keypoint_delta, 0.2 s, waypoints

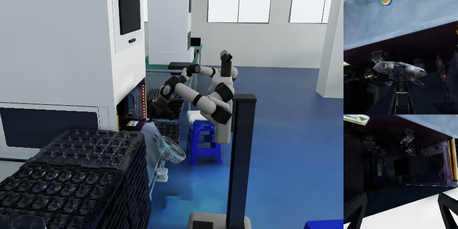R -21 535 1931, -74 49 -45, 48 -8 -88, 89. L -112 577 1539, -53 82 19, -42 -7 -90, 13. Camera 782, 0 34 94, 100 0 0

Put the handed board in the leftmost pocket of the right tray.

R489519491502500482518504491 L503512531509500525503499499
